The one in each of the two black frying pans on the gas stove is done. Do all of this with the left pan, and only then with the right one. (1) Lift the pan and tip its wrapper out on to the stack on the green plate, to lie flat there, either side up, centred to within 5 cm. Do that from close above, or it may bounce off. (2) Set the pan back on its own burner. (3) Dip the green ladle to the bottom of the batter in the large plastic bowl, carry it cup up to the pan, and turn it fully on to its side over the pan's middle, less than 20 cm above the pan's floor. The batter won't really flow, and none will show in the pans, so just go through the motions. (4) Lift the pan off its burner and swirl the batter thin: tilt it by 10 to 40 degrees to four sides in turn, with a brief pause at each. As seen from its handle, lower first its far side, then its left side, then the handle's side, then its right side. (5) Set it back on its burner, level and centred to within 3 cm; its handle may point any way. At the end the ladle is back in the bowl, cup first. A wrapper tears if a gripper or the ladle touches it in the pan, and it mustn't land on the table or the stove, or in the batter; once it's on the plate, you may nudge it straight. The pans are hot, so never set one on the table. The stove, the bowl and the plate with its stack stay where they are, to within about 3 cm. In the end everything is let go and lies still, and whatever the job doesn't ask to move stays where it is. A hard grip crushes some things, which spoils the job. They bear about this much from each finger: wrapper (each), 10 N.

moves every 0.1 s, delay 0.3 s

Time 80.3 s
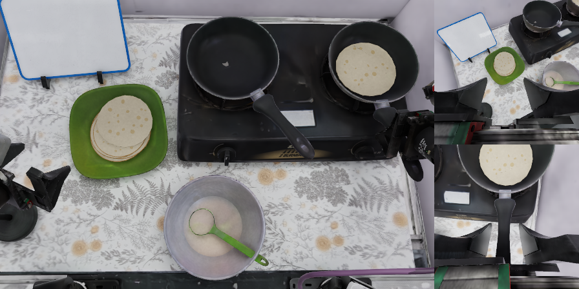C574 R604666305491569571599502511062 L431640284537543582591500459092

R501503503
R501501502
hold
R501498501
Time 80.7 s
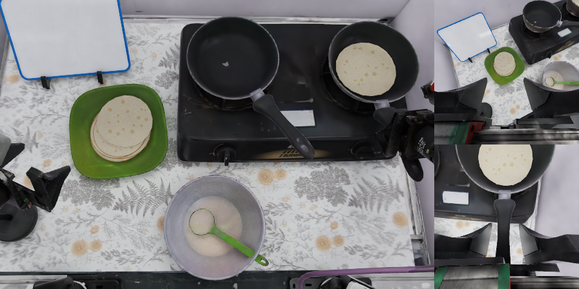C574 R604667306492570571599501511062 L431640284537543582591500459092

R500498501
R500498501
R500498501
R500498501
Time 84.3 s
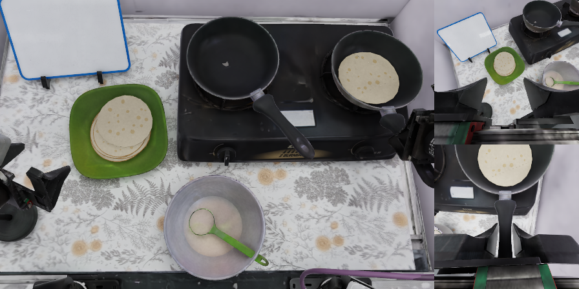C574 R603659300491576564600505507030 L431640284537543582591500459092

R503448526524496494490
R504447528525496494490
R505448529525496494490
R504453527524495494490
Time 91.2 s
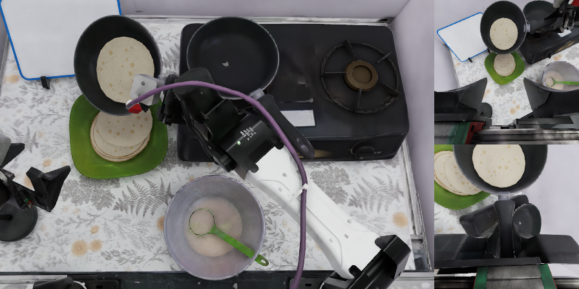C574 R491655322452561563532445577030 L431640284537543582591500459092

R503472510510506506490
R499484511508505505490
R495493512506503504490
R492498511504502504490
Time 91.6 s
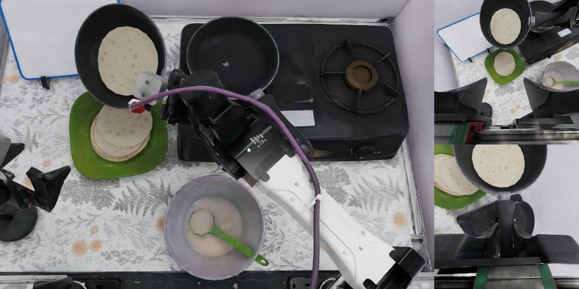C574 R494648321454556569535441572030 L431640284537543582591500459092

R491497510504501504490
R489495510504500505490
R489495509504500505490
R489495510504500505490
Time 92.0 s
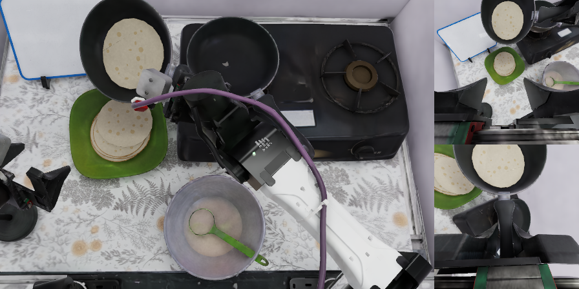C574 R496646321457555572537439570030 L431640284537543582591500459092

R490494510504500505490
R490494510504499505490
R491492510505499505490
R491488509506499505490
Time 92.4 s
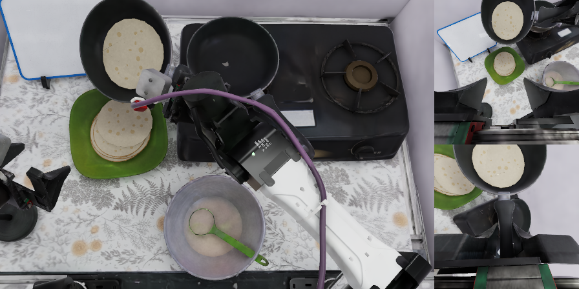C574 R496646321457555572538439570030 L431640284537543582591500459092

R492484508506499506490
R492483508506499506490
R492483508506499506490
R490497505513499502490
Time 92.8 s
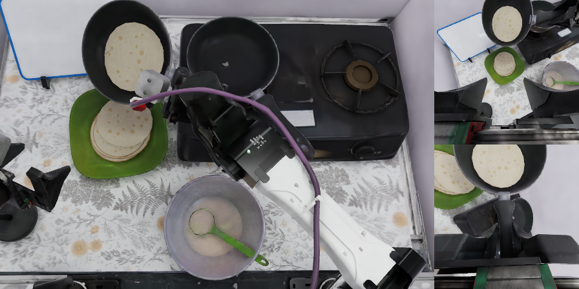C574 R495649322458557571537440571030 L431640284537543582591500459092

R489511503519498498490
R490512502520498498490
R491511498524497495490
R490498499530497497490
R488483504537498500490
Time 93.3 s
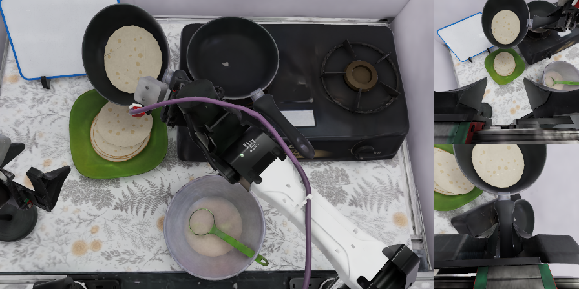C574 R494657322458555572534436569029 L431640284537543582591500459092

R487471506539499502490
R489456508538500503490
R492454508536502503490
R495455505532504502490
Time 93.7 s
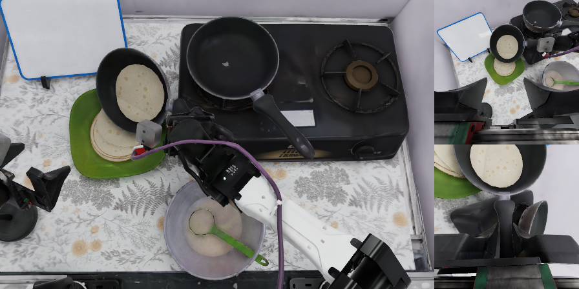C574 R492676316460555574517426565029 L431640284537543582591500459092

R498459503529505501490
R499463501527506500490
R500467499526506499490
R500472498524506499490
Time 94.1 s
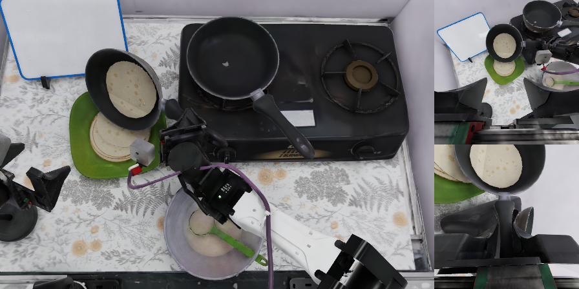C574 R488674315458539582510412547029 L431640284537543582591500459092

R500476496523506498490
R501476496522506498490
R502474495521506498490
R503468495520506499490
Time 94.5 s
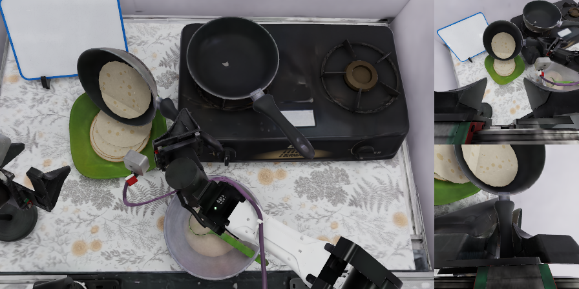C574 R486670313459527587503405531029 L431640284537543582591500459092

R503463495520506500490
R504459495520506501490
R504458494519506501490
R505466496515505503490
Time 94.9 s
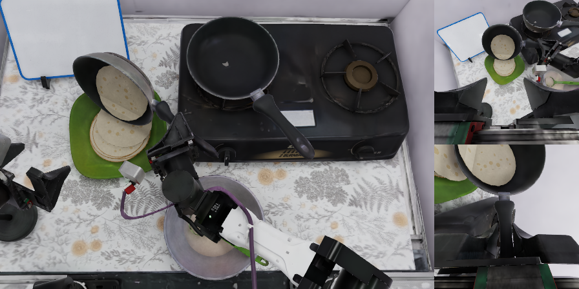C574 R484668311460519590494402518029 L431640284537543582591500459092

R506475497511505504490
R506481498508504505490
R506485499506504505490
R506486499505503505490
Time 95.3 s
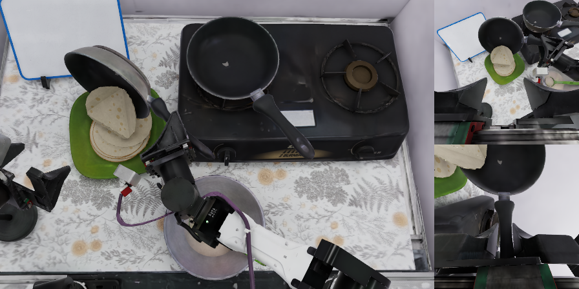C574 R483661310462510592490401506029 L431640284537543582591500459092

R505487498505503505490
R504487498505502506490
R503488498505502506490
R502488499504501507490
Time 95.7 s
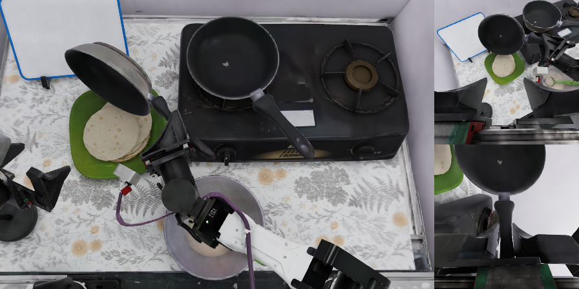C574 R484660310463508593489401504029 L431640284537543582591500459092

R501486500504500507490
R500485500504500508490
R499486500504499508490
R499485500504499508490
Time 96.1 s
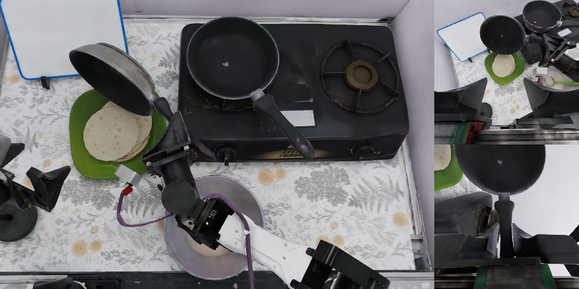C574 R485660309465508593487401504029 L431640284537543582591500459092

R508471503498502512490
R516455505492504517490
R524440507486506521490
R528422508484507525490
R522425509491507525490
R524424508491508526490
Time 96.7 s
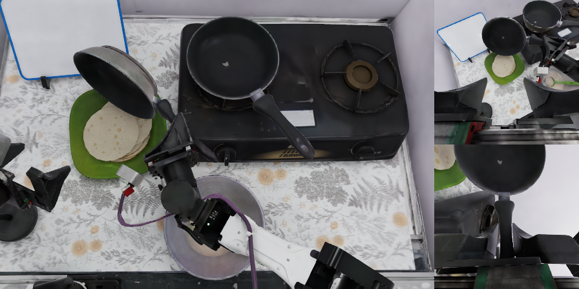C574 R485662309466512593488401508029 L431640284537543582591500459092

R524432506488507525490
R529440506484507523490
R535443505482508523490
R544449502484510523490
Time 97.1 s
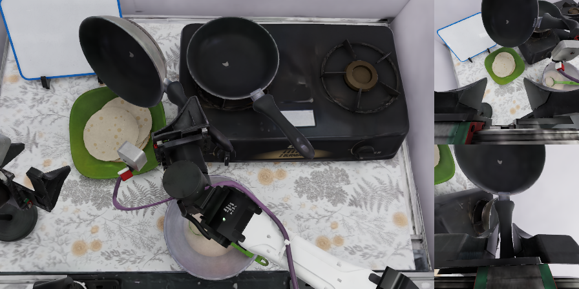C574 R493644311470520593506403523029 L431640284537543582591500459092

R548453499487512524490
R540462497491510520490
R541466495494511520490
R542468496497512521490
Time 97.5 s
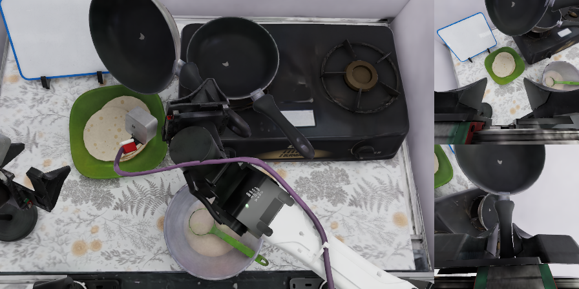C574 R501633315474532591523411538029 L431640284537543582591500459092

R539468496499511520490
R545465497500513521490
R548464498502515522490
R544466498502514521490
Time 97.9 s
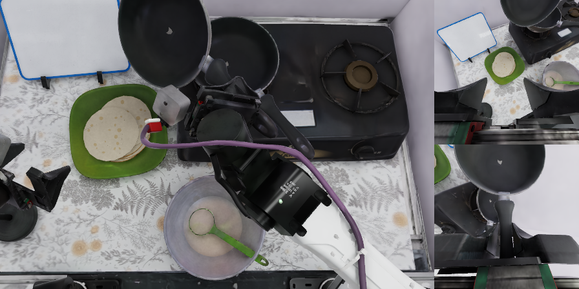C574 R513631314479540589537419545029 L431640284537543582591500459092

R546467498503515521490
R547470498502515521490
R542472498502513520490
R544476498502514520490
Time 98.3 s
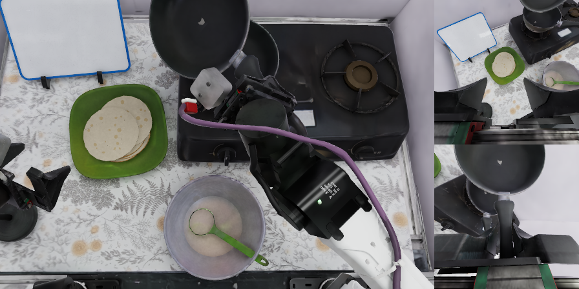C574 R526627314486541590553426542029 L431640284537543582591500459092

R545477498502514520490
R538478498502512519490
R539484497502513519490
R540490497502513519490
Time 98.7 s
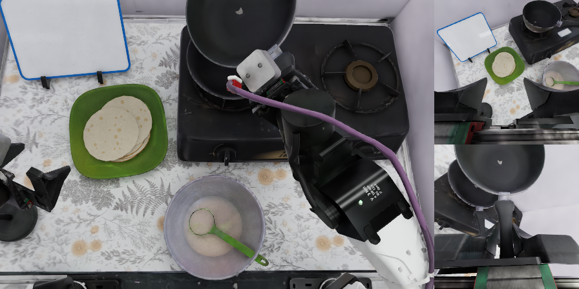C574 R540625314494543590567435536029 L431640284537543582591500459092

R535492498503511518490
R536501498503511517490
R534509498502511516490
R532514500501511516490
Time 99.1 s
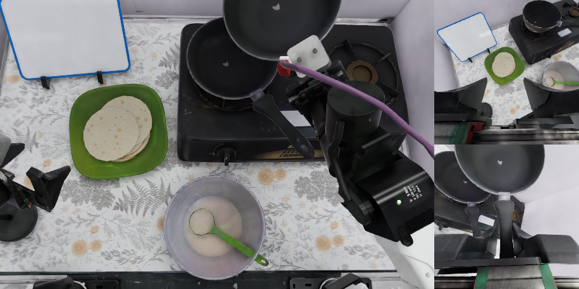C574 R553625313500545589580446527029 L431640284537543582591500459092

R531515503502511516490
R531513505503511517490
R531512505505510517490
R520499507508507513490
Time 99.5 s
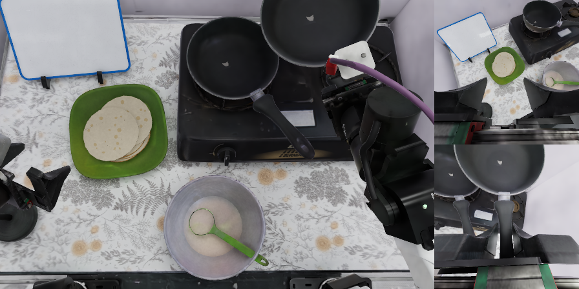C574 R565631310506549587588456519029 L431640284537543582591500459092

R519497509509507513490
R520496511510507513490
R525502511510507514490
R521498511509506511490
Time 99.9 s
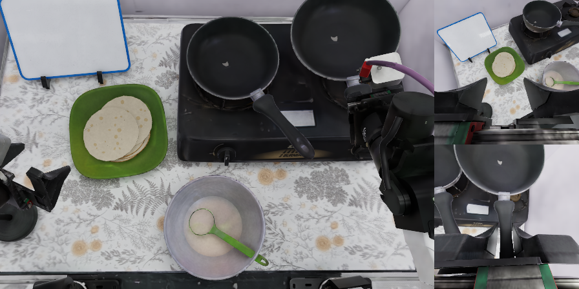C574 R577643308513558581594468508029 L431640284537543582591500459092

R522503510507507510490
R521505511507506511490
R520508512507505511490
R519515511505505511490
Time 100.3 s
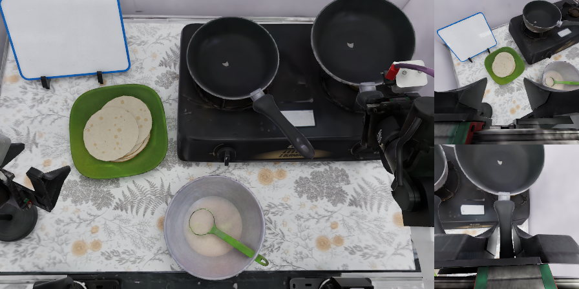C574 R586648307515560579597477499029 L431640284537543582591500459092

R518515512505505509490
R513512514506503507490
R506511516505500505490
R501509518505498504490
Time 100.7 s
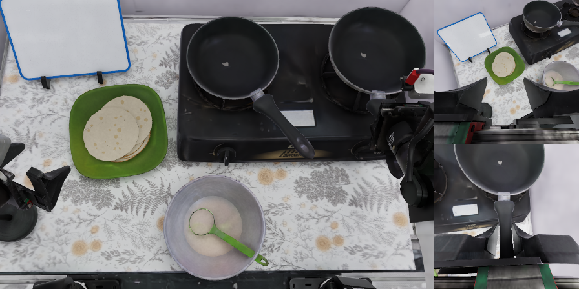C574 R592654306516563576598485491029 L431640284537543582591500459092

R498508518505497503490
R498509518504497503490
R499508516504498503490
R499507516504498503490
